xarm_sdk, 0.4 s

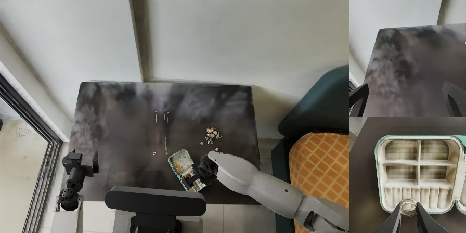R 373 -140 55, -7 9 -99, 77 64 0, 18. L 412 346 160, 94 2 -34, 1 -100 -4, 89. Camera 63 -33 1276, 44 2 -90, 7 -100 1
right.set_servo_cartesian([373.0, -139.7, 54.9, 179.8, -6.3, 129.4])
right.set_gripper_position(169)
left.set_servo_cartesian([412.1, 346.3, 160.0, -173.5, -70.1, -5.7])
left.set_gripper_position(841)

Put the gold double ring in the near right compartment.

right.set_servo_cartesian([358.2, -126.6, 52.5, 179.9, -6.0, 129.3])
right.set_gripper_position(0)
left.set_servo_cartesian([412.1, 346.6, 160.0, -173.5, -70.1, -5.7])
